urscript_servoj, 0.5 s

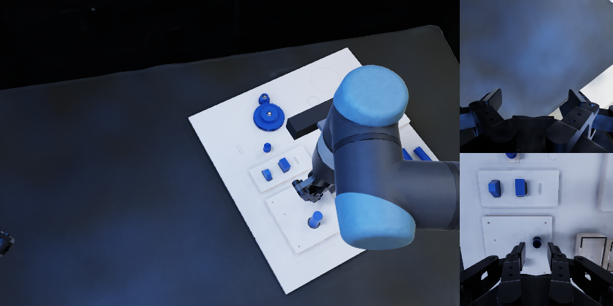R joints -195 -93 139 -136 -90 -30, 371 -211 62, -1 0 -100, 26 -97 0, 30. L joints -205 -116 115 -89 -91 19, 334 241 304, -1 -1 -100, -68 -73 1, 85. Camera 148 -1 748, 43 -9 -90, -21 -98 0
servoj([-3.4036, -1.6222, 2.4259, -2.3662, -1.5727, -0.5217]) # right
rq_move(165) # right
servoj([-3.5715, -2.0174, 2.0108, -1.5593, -1.5830, 0.3245]) # left
rq_move(0) # left

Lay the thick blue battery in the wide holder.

servoj([-3.5583, -1.5867, 2.3793, -2.3597, -1.5734, -0.6770]) # right
rq_move(164) # right
